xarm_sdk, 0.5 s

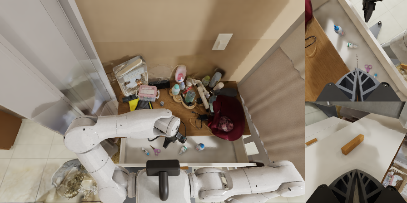R 62 -235 -53, 56 66 -51, 0 61 79, 0. L 211 -76 195, -9 -24 -97, -83 55 -6, 1. Camera 48 26 1031, 43 2 -90, 0 -100 -2
right.set_servo_cartesian([61.6, -235.3, -53.3, 122.8, 19.7, 151.9])
right.set_gripper_position(0)
left.set_servo_cartesian([210.6, -76.3, 195.0, -176.4, -14.3, -124.2])
left.set_gripper_position(8)

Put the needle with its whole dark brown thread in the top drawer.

right.set_servo_cartesian([61.5, -235.1, -53.2, 122.8, 19.6, 151.9])
left.set_servo_cartesian([204.1, -75.3, 114.8, -179.3, -8.1, -124.6])
left.set_gripper_position(0)
